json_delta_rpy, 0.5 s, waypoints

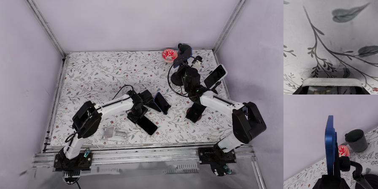R 468 -238 222, 98 -3 -21, -14 -82 -55, 24. L 223 29 22, -9 -11 -99, 72 -70 1, 70. Camera -107 32 971, 46 -3 -89, -4 -100 1

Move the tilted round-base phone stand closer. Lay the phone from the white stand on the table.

{"right": {"position": {"x": 0.2, "y": 0.1, "z": 0.1}, "rotation": {"roll": 0.0, "pitch": 0.0, "yaw": 0.1}, "grip": 0.00}, "left": {"position": {"x": -1.7, "y": 1.0, "z": -1.2}, "rotation": {"roll": 0.5, "pitch": 0.6, "yaw": 0.1}, "grip": 0.31}}
